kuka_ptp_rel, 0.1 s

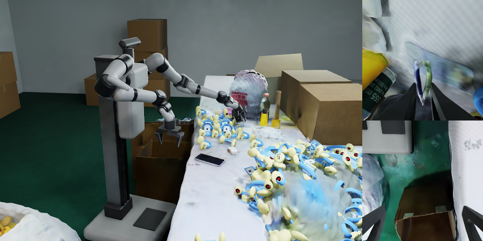R joints -53 73 -75 -142 -6 58 -57, 293 -169 135, -3 2 -100, 100 2 -3, 89. L joints -27 42 -14 -60 -58 5 -48, 547 551 52, 37 42 -83, -90 -5 -43, 16. Camera 881 -1586 820, -33 88 -34, 94 35 0

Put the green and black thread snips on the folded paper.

L: PTP_REL {A1 -0.20, A2 -0.69, A3 0.45, A4 1.07, A5 -0.71, A6 -0.44, A7 0.44}
L: GRIP(10.4)
